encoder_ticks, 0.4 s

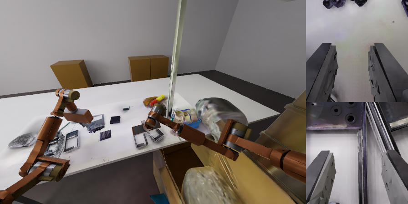R joints 9 87 37 -74 21 84 47, 816 65 103, 54 19 -82, 34 -94 0, 24. L joints -6 73 -88 -74 -14 122 -6, 845 478 117, 11 2 -99, -12 -99 -3, 14. Base. Camera 368 1 648, 82 0 -57, 0 -100 0
2147,3035,2474,1211,2287,3001,2583,24,1979,2874,1049,1212,1894,3436,1976,14,0,0,2048

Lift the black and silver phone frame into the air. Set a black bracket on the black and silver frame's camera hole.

2141,3035,2472,1216,2283,2991,2584,23,1942,2879,1084,1418,1868,3339,2056,14,0,0,2047
